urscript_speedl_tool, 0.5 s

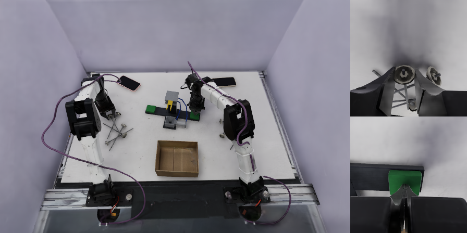R 109 884 585, 3 97 24, 99 0 -15, 0. L -365 909 576, -2 100 2, 86 1 52, 30. Camera 926, 0 85 53, 100 0 0

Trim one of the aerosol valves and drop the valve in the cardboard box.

speedl(in_tool([0.000, -0.001, 0.000, 0.00, 0.00, 0.00]), a=5) # right
rq_move(255) # right
speedl(in_tool([-0.032, 0.035, -0.142, -0.23, 0.46, 0.20]), a=5) # left
rq_move(255) # left
